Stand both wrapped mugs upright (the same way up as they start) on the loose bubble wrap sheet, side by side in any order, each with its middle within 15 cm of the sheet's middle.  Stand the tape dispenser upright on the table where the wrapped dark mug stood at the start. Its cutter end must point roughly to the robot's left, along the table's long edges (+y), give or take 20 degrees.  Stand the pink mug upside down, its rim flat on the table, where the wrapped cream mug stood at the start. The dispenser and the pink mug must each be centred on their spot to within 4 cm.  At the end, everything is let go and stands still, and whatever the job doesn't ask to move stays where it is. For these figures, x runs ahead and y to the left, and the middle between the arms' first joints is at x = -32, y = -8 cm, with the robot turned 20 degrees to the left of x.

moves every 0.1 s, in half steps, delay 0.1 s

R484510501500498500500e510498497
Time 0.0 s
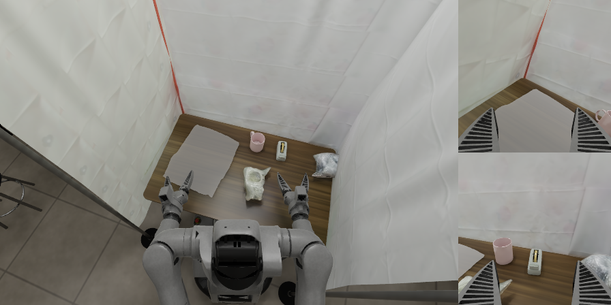C562 R575788373506534594600498495119e548747211 L440788376502533594594468509119e455748211

R440534500501492504500e536490488
R382564488500486506500e571480478
R340590456496482507500e597470475
R324598421493478506500e606464478
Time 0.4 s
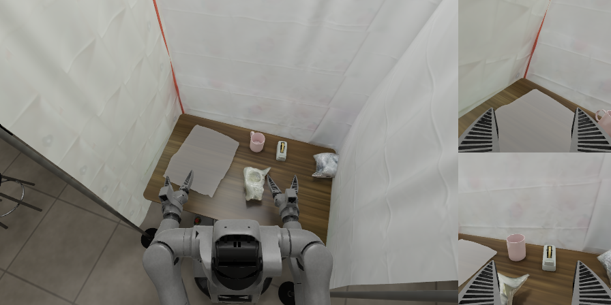C562 R559796372500533594600502500119e555745209 L440788376502533594594468509119e455748211

R346586402491478507500e596466487
R399558421493484504500e567476494
R456524461496492501500e531488498
R488506489
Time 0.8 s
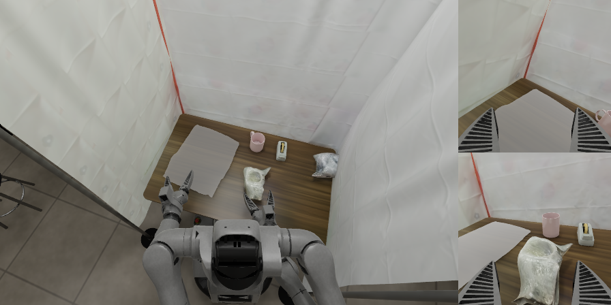C562 R534810357488537592599506511119e571740206 L440788376502533594594468509119e455748211

hold
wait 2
R499512504499502498500
R498526509498502499500
R500548521494504500500
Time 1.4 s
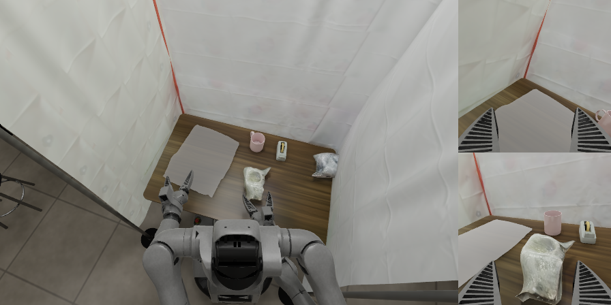C562 R533812356488538592599506511119e571741206 L440788376502533594594468509119e455748211

R499560527492506500500
R498548523494504500500
R500538521496504499500
R499536519494504500500
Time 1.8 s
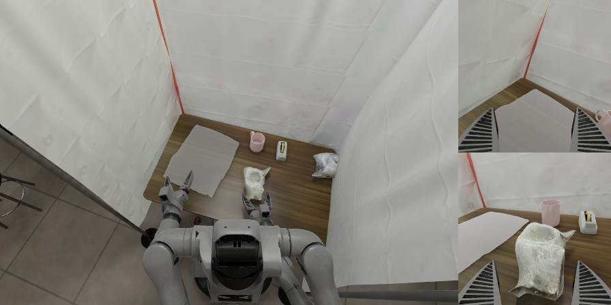C562 R533822360491542590600505508119e567748210 L440788376502533594594468509119e455748211

R499534517494504502500
R498528515
R497524511498502501500
R496514509
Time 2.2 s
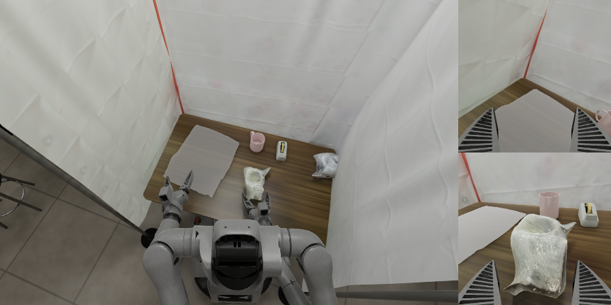C562 R533828363492545589600505506119e564753212 L440788376502533594594468509119e455748211

R498512507498502501500
R497514505
R498514507
R498512507498502501500
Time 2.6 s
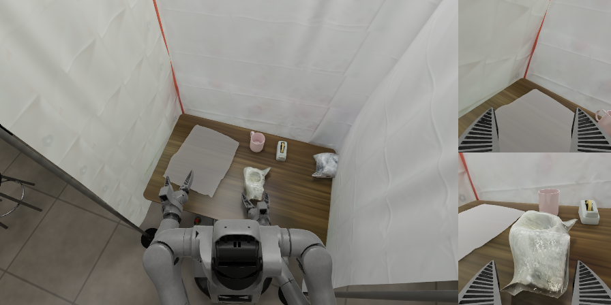C562 R533830364493546589600505505119e563755214 L440788376502533594594468509119e455748211

R498512507
R497512505496500501500
R499508502498500501460
R499500504500500500460
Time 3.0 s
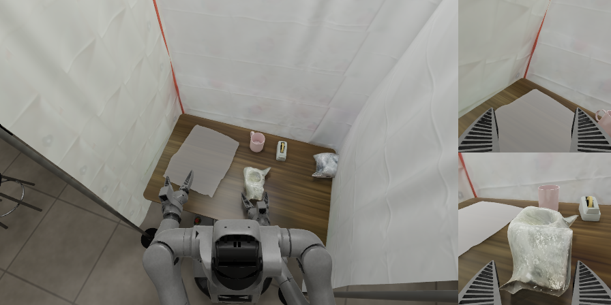C562 R533833364494547588600505504109e562756215 L440788376502533594594468509119e455748211

R501498504500500500460
R499498504500500500460
R499500502500500500460
R501500502500500500460
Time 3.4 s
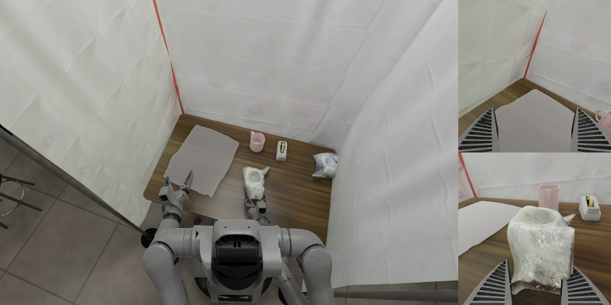C562 R533833364494547588600505504081e562756215 L440788376502533594594468509119e455748211

R500500500500500500460
R500500500500500500460
R500500500500500500460
hold
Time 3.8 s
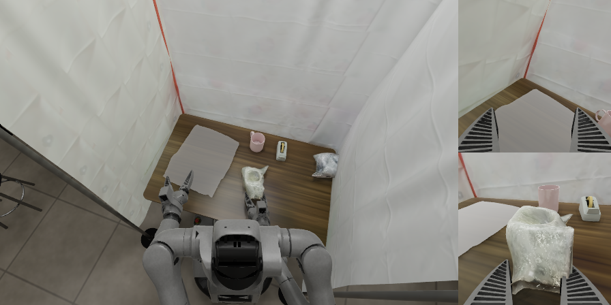C562 R533833365494547588600505504075e562756215 L440788376502533594594468509119e455748211

R500500500500500500460
R500500500500500500460
R500500500500500500460
R495492504504500501460
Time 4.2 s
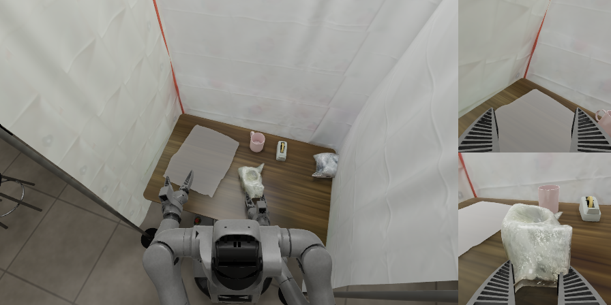C562 R533833365494547588600505504070e562756215 L440788376502533594594468509119e455748211

R490482507506500500490
R471468521510496499490
R457458533512492497490
R448462544509488493490
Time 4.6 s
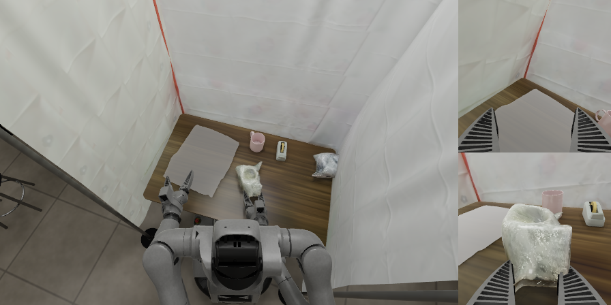C562 R528829367492544590600505506070e561758216 L440788376502533594594468509119e455748211

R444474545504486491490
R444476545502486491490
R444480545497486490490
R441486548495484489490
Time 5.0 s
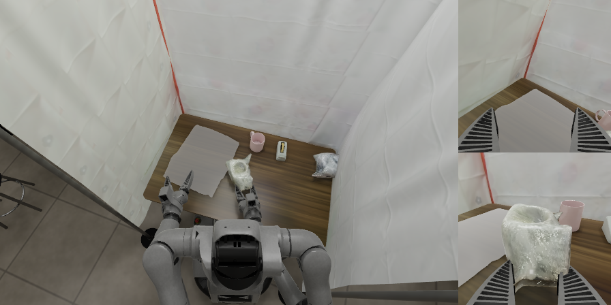C562 R517825374486543589599499516070e560765222 L440788376502533594594468509119e455748211

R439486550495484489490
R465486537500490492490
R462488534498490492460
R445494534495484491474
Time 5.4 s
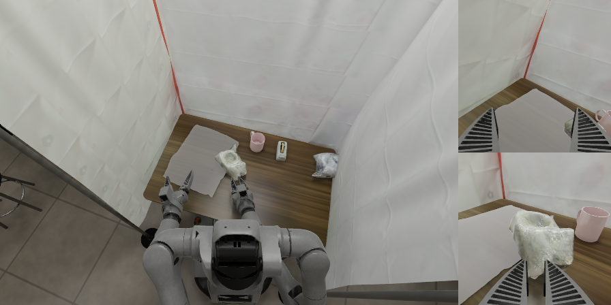C562 R508824382481548586597493525021e556773232 L440788376502533594594468509119e455748211

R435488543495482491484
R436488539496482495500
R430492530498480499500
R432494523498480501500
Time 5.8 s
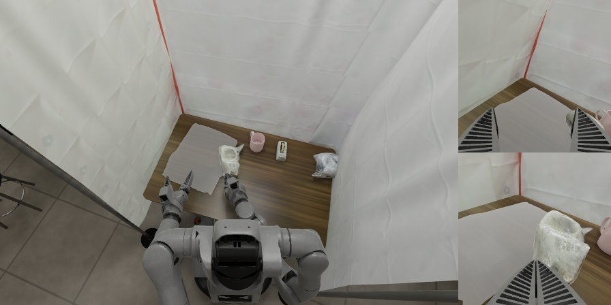C562 R495823388473552581592490537000e553781245 L440788376502533594594468509119e455748211

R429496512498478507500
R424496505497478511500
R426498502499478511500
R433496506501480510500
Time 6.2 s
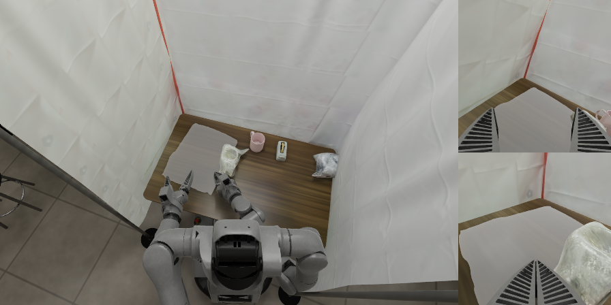C562 R480823389458552574586496551000e553785254 L440788376502533594594468509119e455748211

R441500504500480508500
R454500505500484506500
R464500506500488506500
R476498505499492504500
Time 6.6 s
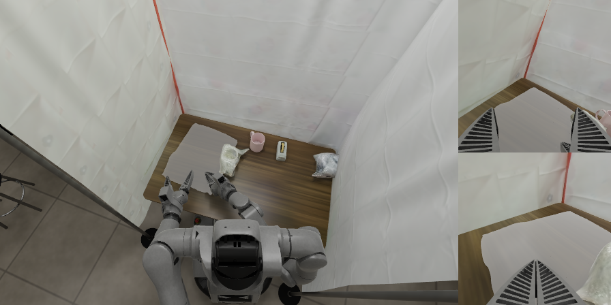C562 R468823389446550568579501562000e554787260 L440788376502533594594468509119e455748211

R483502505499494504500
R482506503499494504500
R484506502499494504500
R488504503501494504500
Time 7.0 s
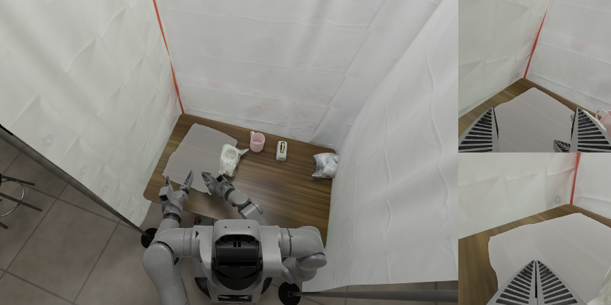C562 R464824389442549565576504565000e554787263 L440788376502533594594468509119e455748211

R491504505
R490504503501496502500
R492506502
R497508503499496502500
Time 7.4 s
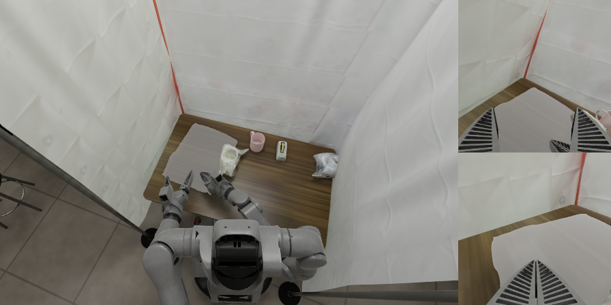C562 R461825390439548563574505568000e555788265 L440788376502533594594468509119e455748211

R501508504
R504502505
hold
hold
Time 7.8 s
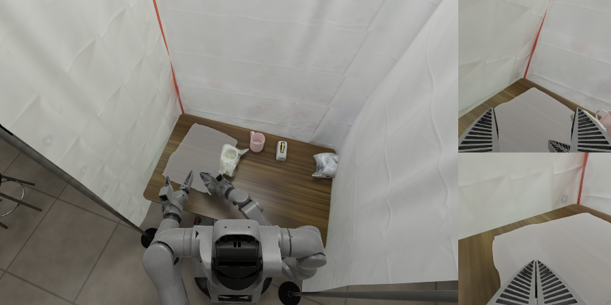C562 R461826390438548562573506569000e555788265 L440788376502533594594468509119e455748211

hold
R505480496503506503529
R510460493505512505529
R518432482510520507540
R521412471513526511540
R517426470510522512540
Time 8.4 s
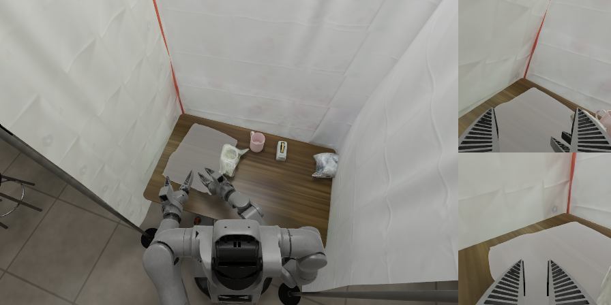C562 R464815389443541571579504561045e554786258 L440788376502533594594468509119e455748211

R514448475507516509540
R509476487503508503540
R502492493501504502537
R501500498500502500522
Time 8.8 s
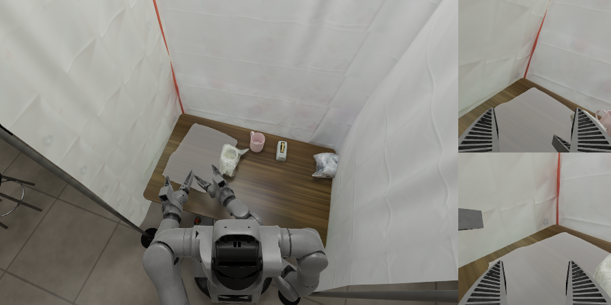C562 R467806386448535578584506554105e553782248 L440788376502533594594468509119e455748211

R499500498500500500509
hold
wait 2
R512500507501504502500e501498498
R550496536502516506500e501498496
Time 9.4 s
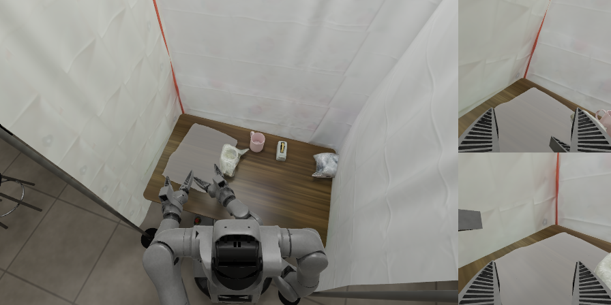C562 R467806386448535578584506553119e553782247 L440788376502533594594468509119e455748211

R610494575503536510500e501498498
R671494597502552516500e503498497
R730500601502566520500e505498495
R787510587502578522500e506496492
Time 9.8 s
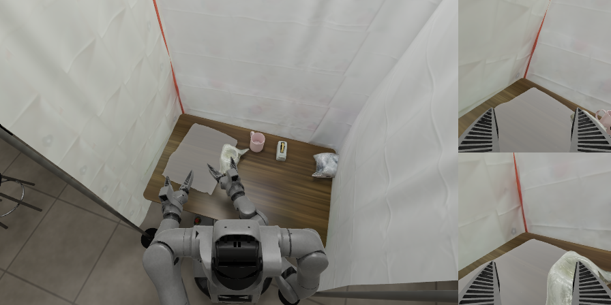C562 R493804401469530590595513528119e553782247 L440788376502533594594468509119e455748211

R829522555500586523500e507496490
R705520519498552515500e506496492
R711526488498552515500e506496492
R788540460497574519500e509496489
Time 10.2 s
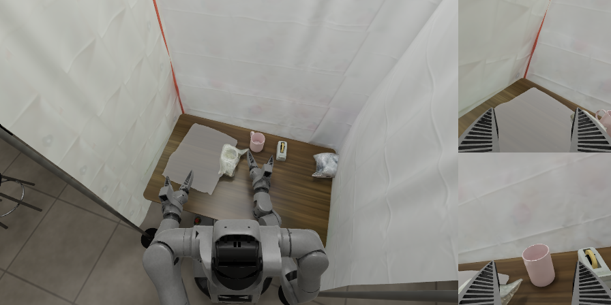C562 R546807411511528595595526481119e555781246 L440788376502533594594468509119e455748211

R708532462497554511500e507498494
R677534444496548514500e506496492
R713540417497558518500e508496492
R704538405497556513500e510496491
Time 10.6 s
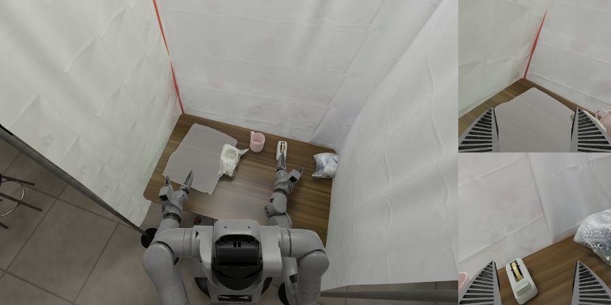C562 R591814401545533583576534445119e556781244 L440788376502533594594468509119e455748211

R618530431496534509500e506496492
R548514470497514505500e501500498
R512504492
R505502496
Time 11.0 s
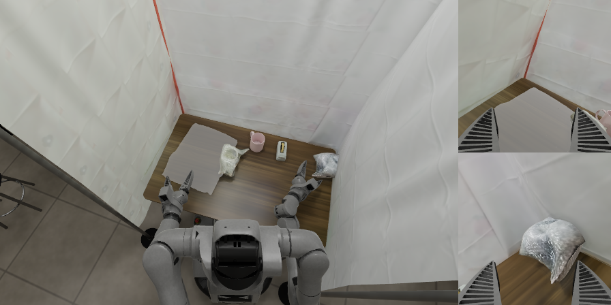C562 R611818390559537571561537430119e557780243 L440788376502533594594468509119e455748211

R505502496
R506502498
hold
hold
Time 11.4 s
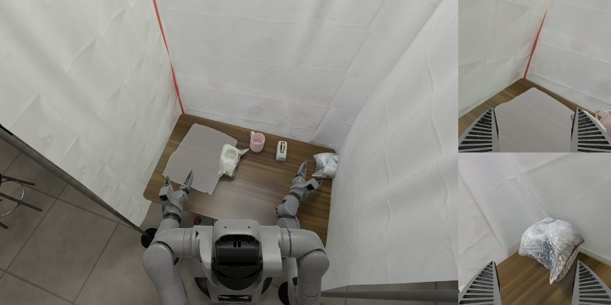C562 R612818390559537571561537430119e557780243 L440788376502533594594468509119e455748211

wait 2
L509506504502502501500
L519510507507504502500
L539526514510508507500e443502497
L557536517513510511500e427514506
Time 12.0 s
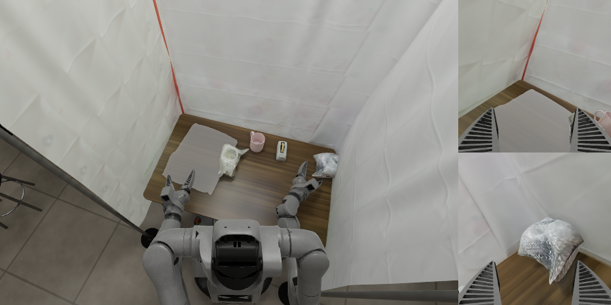C562 R612819390560537571561537430119e557780243 L443788377503529596595468506119e454749211

L547532512509510510500
L548528516507512510500
L558526521506514513500
L567530523504514513500e463538529
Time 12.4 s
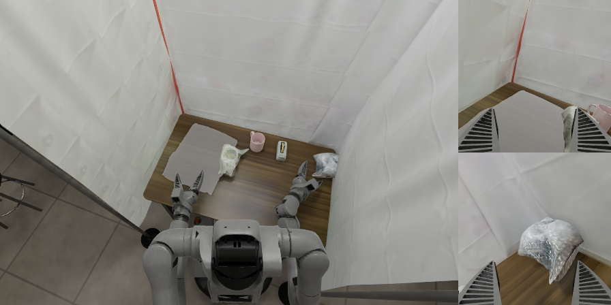C562 R612819390560537571561537430119e557780243 L453794380509523597597475497119e444752213

L542518517503510510500e471526521
L544516517499512511500
L558520521496514516500
L569524524495516518500
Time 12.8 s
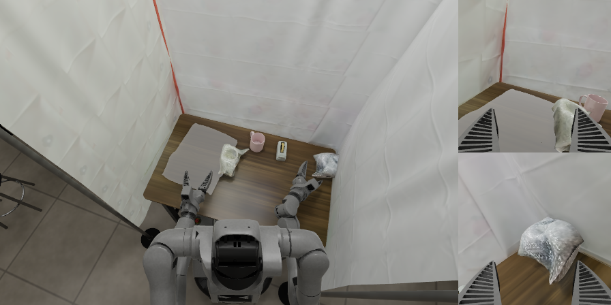C562 R612819390560537571561537430119e557780243 L464798384515524596598483489119e440758217

L542516517497510511500
L542516517497510511500
L557522519494514514500
L562524522492516517500
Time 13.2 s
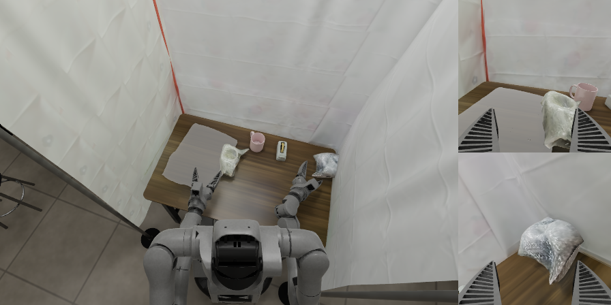C562 R612819390560537571561537430119e557780243 L475802387521528594598491481119e437764223

L543512519496510514500
L532504518499508511500
L532504516498508509500
L529506515498508509500
